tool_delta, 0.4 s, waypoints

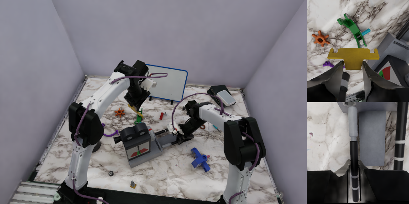R 155 770 367, -59 76 -26, -39 1 92, 15. L -71 648 497, 18 96 20, 74 0 -67, 37. Camera 810, 2 78 63, 100 -3 0

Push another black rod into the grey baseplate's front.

R507497492499500501485 L500500500500500500484
